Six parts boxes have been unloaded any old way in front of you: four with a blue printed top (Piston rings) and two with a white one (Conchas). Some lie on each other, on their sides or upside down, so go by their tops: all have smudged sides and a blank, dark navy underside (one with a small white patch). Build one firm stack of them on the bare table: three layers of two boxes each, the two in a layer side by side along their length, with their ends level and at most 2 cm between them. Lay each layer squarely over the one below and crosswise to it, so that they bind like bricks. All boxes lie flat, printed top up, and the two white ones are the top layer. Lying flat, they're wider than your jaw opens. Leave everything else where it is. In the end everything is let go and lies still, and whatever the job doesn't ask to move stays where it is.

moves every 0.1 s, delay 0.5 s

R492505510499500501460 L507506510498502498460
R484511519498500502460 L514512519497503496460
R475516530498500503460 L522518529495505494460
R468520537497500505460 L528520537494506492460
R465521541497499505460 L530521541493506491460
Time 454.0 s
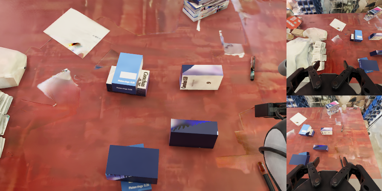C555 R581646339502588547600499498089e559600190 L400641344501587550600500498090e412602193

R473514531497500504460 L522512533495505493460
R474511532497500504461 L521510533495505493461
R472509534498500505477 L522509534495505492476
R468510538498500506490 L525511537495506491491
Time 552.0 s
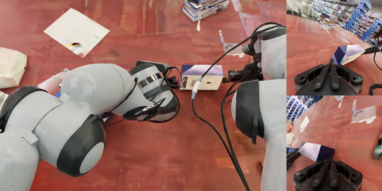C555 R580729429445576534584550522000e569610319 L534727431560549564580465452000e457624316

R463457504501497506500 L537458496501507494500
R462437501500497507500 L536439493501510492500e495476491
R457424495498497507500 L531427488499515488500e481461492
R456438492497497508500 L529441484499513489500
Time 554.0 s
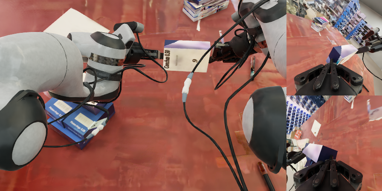C555 R556688419441577524580560501000e564588297 L516688424577553535563443447000e435595305

R431477476486502510500 L496483470485509501500
R430476476485503510500 L494483469484509502500
R434477478486503510500 L498484471486508502500
R432477478486504510500 L495484472485508503500
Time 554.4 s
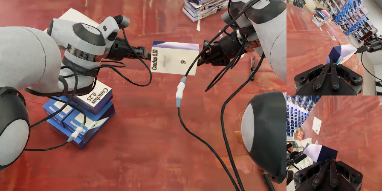C555 R545686412438576516576564488000e562586294 L505684419578558523561437452000e430591302

R431476478486505511500 L493485472485508504500
R435477481488504511500 L496486474486508503500
R433475482488505512500 L494485476486508504500
R431474482487507513500 L492485477485508505500
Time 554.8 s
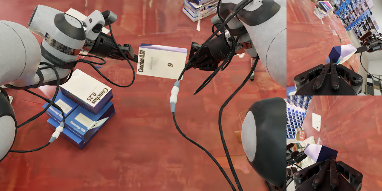C555 R533683405434574509571566476000e561584291 L494682414576563512562433458000e426588300

R435475485488507512500 L496486480486508505500
R434475485488507513500 L494486481486508506500
R432474485488508513500 L492487481486508507500
R437475488489507512500 L496489483487507506500
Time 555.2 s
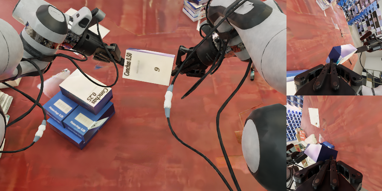C555 R522682398430572503566566465000e560582288 L483680408573568500563432464000e423587299

R435475487489508512500 L493490483486508507500
R434475487488508513500 L491492484485508508500
R438475490489508512500 L495494486486508507500
R436476490489509512500 L493496487486508508500
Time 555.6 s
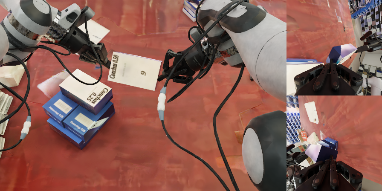C555 R510681392425566499559565452000e559581285 L472678403568572488567432469000e421586299

R435475491489510512500 L491497487486509509500
R439476493490509512500 L494498488487508509500
R438475493490510512500 L492497488487508509500
R437475493489510512500 L490498487486508510500e502518523
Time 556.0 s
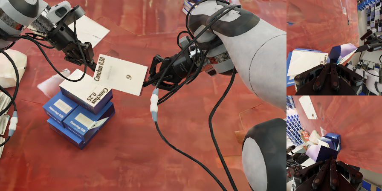C555 R498680385420560496550563441000e558580283 L460675398561576477571435473000e419587300

R441474495490510512500 L493498488487508509500
R440475494490510512500 L491498487487508510500
R439475494489510512500 L489499486486509510500
R444475496491509511500 L493499487487508509500
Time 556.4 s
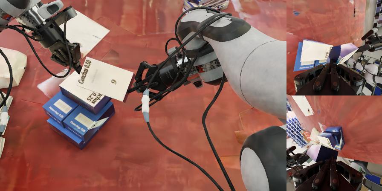C555 R487680379415553495541559431000e557580281 L450675394552578465575439476000e418589303

R442477496490510512500 L492501488487508510500
R441477497490511512500 L489502487487508511500
R445477499491510512500 L492502488488508510500
R444480499490510512500 L490505487487508510500
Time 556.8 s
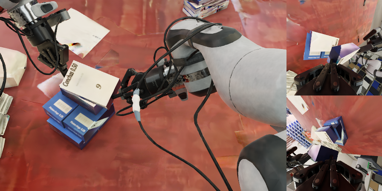C555 R476680373411546497532555423000e555579280 L440675390542579456580444476000e416592307

R442482500490510513500 L488508486487508510500
R446483503491510512500 L490509487488508509500
R450495506492509511500 L493520488488507507500
R455503510493507510500 L496527489489507505500
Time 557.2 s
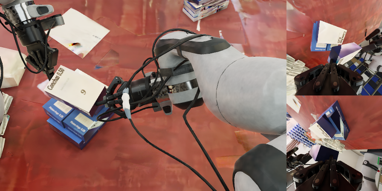C555 R465680367408539499521548415000e553579279 L429675386530578446584451476000e416595311

R459509514495506509500 L499530490490506503500
R467503519498505508500 L505521492492505502500
R474502524500504507500 L512518497494504501500
R479498528501503506500 L517515500496503500500
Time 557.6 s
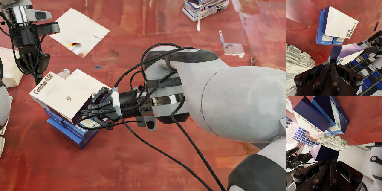C555 R452682360405531504509540409000e550580279 L419678383517575436588459475000e416600315

R481497531502503506500 L519514502497503499500
R481496532502502507500 L519513503498503499500
R482495532503502507500 L519512504498503499500
R482493533503502507500 L520511504498503499500
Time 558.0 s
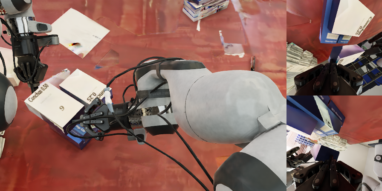C555 R448689357404529505505534406000e547581281 L415687380513571431588460476000e416603318

R483492534503502507500 L520511504498503499500
R484491534503502507500 L520511503498503499500
R484490534502502508500 L520511503498502499500
R484488534502502508500 L520508502498502499500
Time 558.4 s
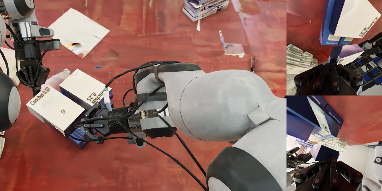C555 R448693357405530506505533406000e545583284 L415691381513571431588460476000e417605320

R484485533503503508500 L520506502498502499500
R483483533503503507500 L520503502498502499500
R483481532503503507500 L520502501498502499500
R483480532503502507500 L519501500498502499500
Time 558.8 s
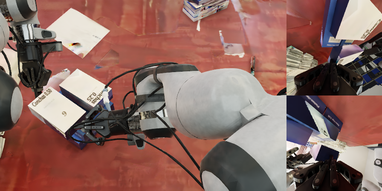C555 R448697357405530505505533406000e544584286 L416694381512571430588461475000e417607321

R483480532503502507500 L519501500498502499500
R483480532503502507500 L519501500498502499500
R484480531503502507500 L519501500498502499500
R484480531503502507500 L519502500498502499500
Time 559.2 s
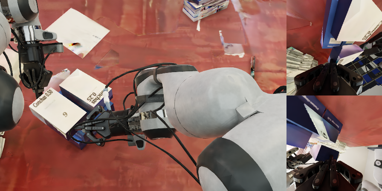C555 R448698358405530505505533406000e544585288 L416695382512571430588461475000e417608321

R487487536503502507500 L523510505
R490494540503502507500 L526518511499502498500
R493499544503502507500 L529523516
R495502546503501507500 L531526519
R494501545503501507500 L531523518
R493498543503500506500 L530519516498499498500
R490496537503500506500 L528515511498499498500
R487494533503499506500 L526511507497499498500
R487493529503499505500 L526507503497498498500
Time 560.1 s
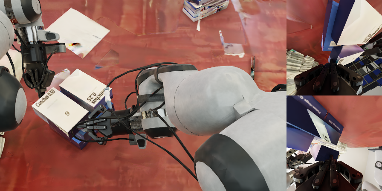C555 R450701361405530507504534406000e543587290 L418699385511572431588461473000e418611323

R487494529503500505500 L526506503498498498500
R495498521503500504500 L513507510498498497500
R503502514503500504500 L500508517498498497500
R504502513502500504500 L499509518498498498500
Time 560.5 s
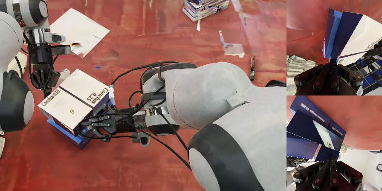C555 R451704365404528507503534406000e542589294 L419704389510572431588461472000e418616327

R513496503501497503500 L492501519501501501500
R521488492500494502500 L487493520504503503500
R520486489500494501500 L490491517504504504500
R519468489501495501500 L490475516506505504500
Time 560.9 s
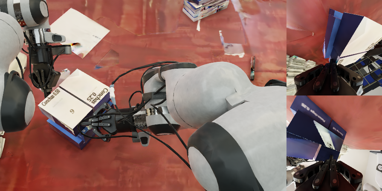C555 R451704365404528507503535406000e542590294 L419704389511571430588460473000e417619328

R517450489502497500500 L489463515508506503500
R523436483505498498540 L484451518515508503540
R532429477508498495540 L479443520520509502540
R541430471510499492540 L475442521525510502540
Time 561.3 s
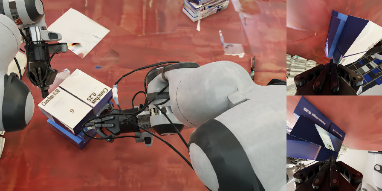C555 R455705364404528505506536407000e544589294 L416702392512571430588460474000e415621329

R546433468511500491540 L475444518526510502540
R547436467512500491540 L476449515526509503540
R547439466512500491540 L477452514526508503540
R534456476509500494539 L485470508519506503540
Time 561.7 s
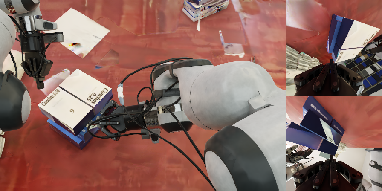C555 R460693361405530504509540409012e550583284 L412691396509578438587463466013e415615326

R522471486505500497526 L491486503511504503528
R511486494502500498514 L497500501505503503516
R505496501 L498508505503503503500
R503499505 L498509508502503504500
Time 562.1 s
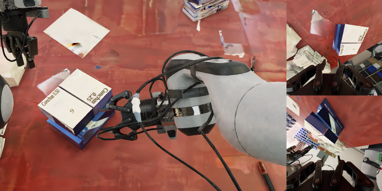C555 R472676352408538508514550415063e560575262 L404672403505592461584475452062e414600315

R502498506 L498505509502503504500
R501497507 L498502508502503503500
R499495507 L498500507501502502500
R497495505 L498500505
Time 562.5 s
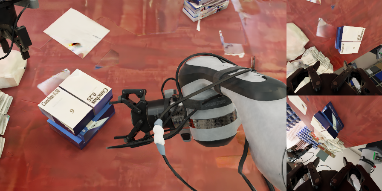C555 R477669347408539511514554417089e567573249 L403668401505595468584478450090e414592307

R496497503 L497500504
R497499501 L498500503
R498501501 L499499503
R499502501 L500499503
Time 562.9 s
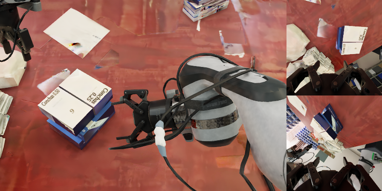C555 R479670348409540510514554417089e567573249 L403669403502595469583481447090e415592307

R500502501 L500498502
L500499501
hold
hold
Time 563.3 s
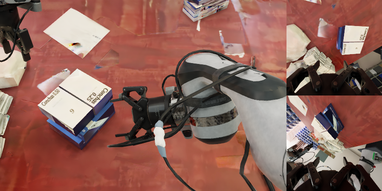C555 R478668349409541510515554417089e567573249 L402669403501595469583482447090e415592307

L500499498
L500499498
hold
hold
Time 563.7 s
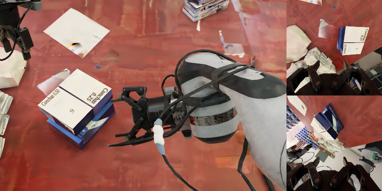C555 R478669349409540510515553417089e566573249 L402669404501595470583483447090e416593308

hold
hold
hold
hold
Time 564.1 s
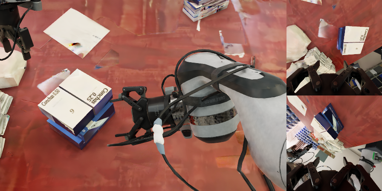C555 R478669349409540510515553417089e566573250 L402669404501595469583482447090e416593308

hold
hold
hold
hold
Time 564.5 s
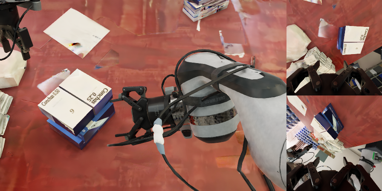C555 R478669349409540510515553417089e566573250 L402669404501595469583482447090e415593308

hold
hold
hold
hold
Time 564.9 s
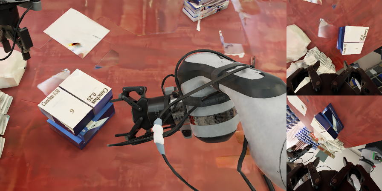C555 R478669349409540510515553417089e566573250 L402669404501595469583482447090e415593308

hold
hold
hold
hold
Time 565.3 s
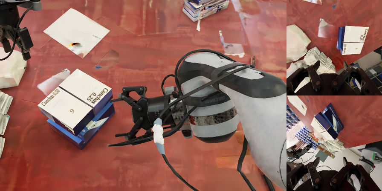C555 R478669349409540510515554417089e566573250 L402669404501595469583482447090e415593308

done
